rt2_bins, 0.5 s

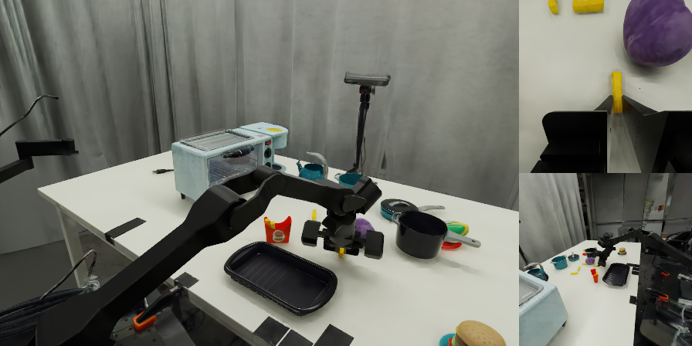R 618 25 14, 47 28 -84, 53 -85 1, 8. Camera 37 -378 491, 57 74 -36, 79 -61 0

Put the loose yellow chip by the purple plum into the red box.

0 123 134 152 105 119 155 255
